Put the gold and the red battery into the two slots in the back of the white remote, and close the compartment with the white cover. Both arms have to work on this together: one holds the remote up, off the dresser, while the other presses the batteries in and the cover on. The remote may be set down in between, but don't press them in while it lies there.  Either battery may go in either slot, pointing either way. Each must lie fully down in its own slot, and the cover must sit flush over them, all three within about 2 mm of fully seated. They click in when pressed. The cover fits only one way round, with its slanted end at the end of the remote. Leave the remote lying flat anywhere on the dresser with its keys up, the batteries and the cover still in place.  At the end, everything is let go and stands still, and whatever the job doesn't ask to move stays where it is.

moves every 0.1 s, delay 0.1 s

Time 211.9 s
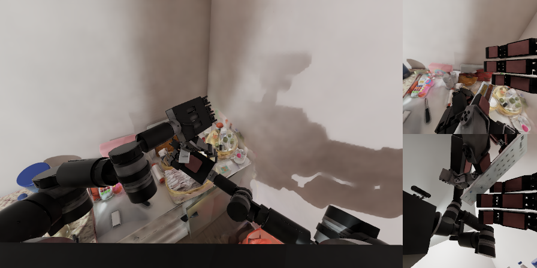C547 R485624350484426566402502479014e601650271 L487616364537592511502511401039e396614308 E500548

hold
hold
L500500499
hold
hold
L500500500500500500529
L500500500500500500529
L500500500500500500507
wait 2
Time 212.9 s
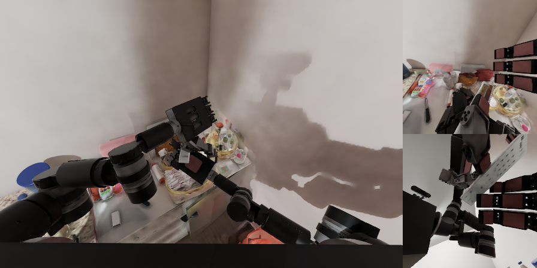C547 R485624350484426566402502479014e601650271 L487616364537592511502511401066e396614308 E500548

hold
hold
L493490493500500500493
L486479486500500500493
L492486492
L500497499
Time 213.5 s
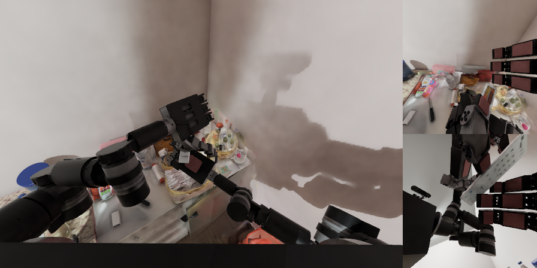C547 R485624350484426566402502479014e601650271 L484611360537592511502511401059e396613309 E500548

hold
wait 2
L500500497496499494500
L500500495492499488500
L500500495491499487500
L500501494491498488500
